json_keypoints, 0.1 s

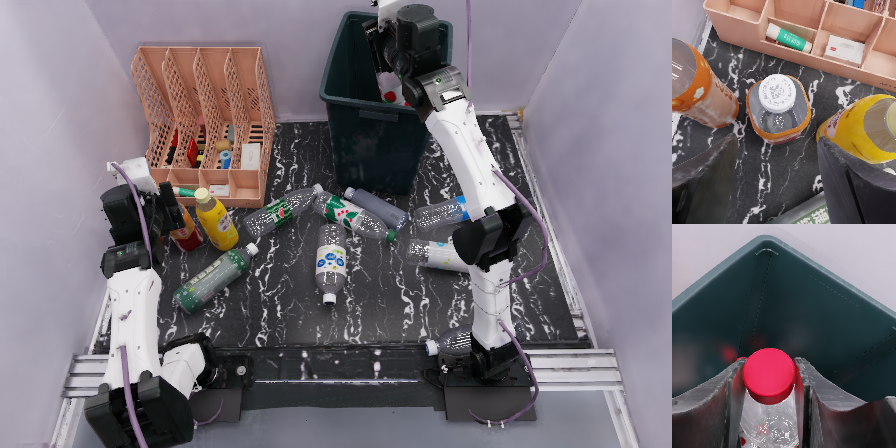R 562 -85 424, 95 27 -16, 30 -92 26, 30. L 292 394 216, 84 25 -48, 28 -96 -1, 56. Camera -179 4 954, 51 1 -86, 0 -100 -2
{"right": {"points": [447.7, -117.0, 443.6, 554.0, -61.7, 417.8, 569.2, -107.6, 430.9]}, "left": {"points": [190.9, 363.3, 273.1, 302.7, 357.1, 215.7, 281.2, 430.2, 216.5]}}

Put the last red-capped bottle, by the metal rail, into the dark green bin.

{"right": {"points": [463.4, -126.4, 422.5, 571.2, -80.3, 395.0, 578.0, -98.8, 398.3]}, "left": {"points": [190.9, 363.3, 273.2, 302.9, 356.7, 215.8, 281.2, 430.6, 216.6]}}
